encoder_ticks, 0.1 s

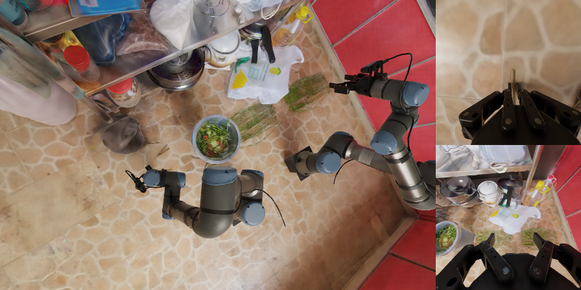R joints -73 -53 -111 -76 81 15, 374 -316 582, 51 0 -86, -2 -100 -1, 88. L joints -34 -127 -124 -20 90 -41, 382 575 19, 0 -1 -100, 100 10 0, 14. Camera 415 509 1404, -4 -25 -97, -47 -85 24
1223,1444,780,1186,2973,2224,88,1661,604,642,1822,3072,1586,14

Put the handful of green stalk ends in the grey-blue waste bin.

1223,1444,780,1186,2973,2224,88,1661,593,643,1830,3073,1586,13
